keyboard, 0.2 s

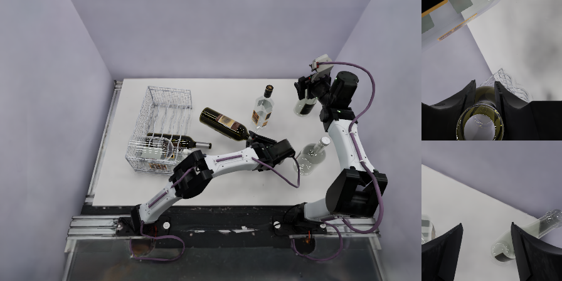R 357 650 632, -29 17 94, 90 -28 33, 62. L 172 839 497, 3 55 83, -32 79 -51, 27. Camera 961, 0 87 49, 100 0 0

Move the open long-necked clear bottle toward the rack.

R> d26 w13 k5 e6 j3 x1 L> d8 f20 w15 q3 j1 x27
